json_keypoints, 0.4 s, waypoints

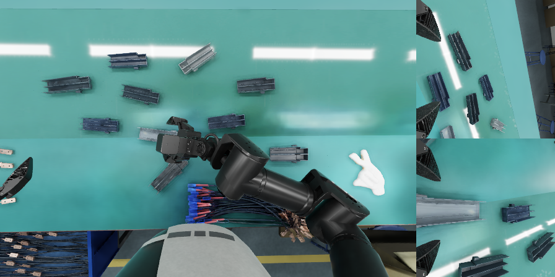R 276 115 33, 11 66 -75, 99 -16 0, 92. L 261 448 224, 74 -30 -60, -38 -92 -2, 92. Camera 304 -24 725, -5 -2 -100, -1 -100 2
{"right": {"points": [263.0, 35.9, 123.0, 220.4, 123.8, 33.7, 330.7, 105.6, 33.1]}, "left": {"points": [171.3, 483.1, 296.5, 238.9, 395.8, 223.2, 282.1, 499.6, 225.7]}}

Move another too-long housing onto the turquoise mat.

{"right": {"points": [263.6, 43.9, 108.6, 221.2, 132.0, 19.3, 331.7, 113.9, 19.2]}}
